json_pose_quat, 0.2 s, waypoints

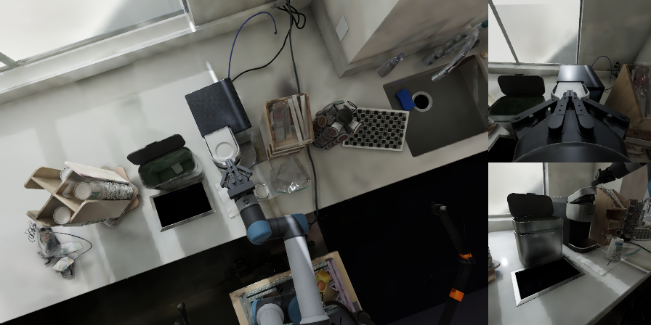R 671 65 394, 93 5 -37, 5 -100 0, 1. Camera 534 61 1531, 11 -4 -99, -35 -93 0
{"arm": {"position": [0.671, 0.065, 0.394], "rotation": [0.015, -0.827, -0.020, -0.561], "gripper": 0.001}}

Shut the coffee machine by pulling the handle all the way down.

{"arm": {"position": [0.659, 0.063, 0.380], "rotation": [0.017, -0.805, -0.019, -0.593], "gripper": 0.000}}
